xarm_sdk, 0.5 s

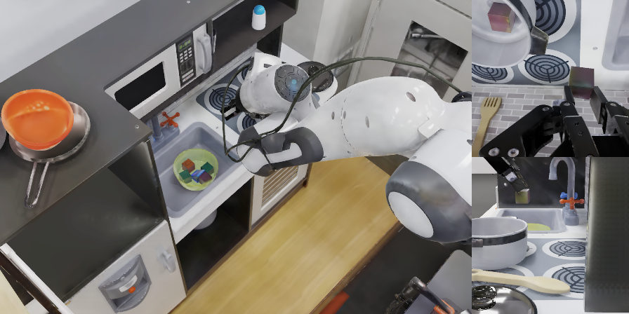R 784 -109 114, 59 -15 -80, 12 99 -10, 24. Camera 226 446 1031, 40 -40 -82, -71 -71 0
arm.set_servo_cartesian([783.5, -108.8, 114.0, -172.6, 36.6, 177.7])
arm.set_gripper_position(229)

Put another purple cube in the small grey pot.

arm.set_servo_cartesian([763.2, -182.7, 119.1, -173.5, 35.7, 174.5])
arm.set_gripper_position(0)
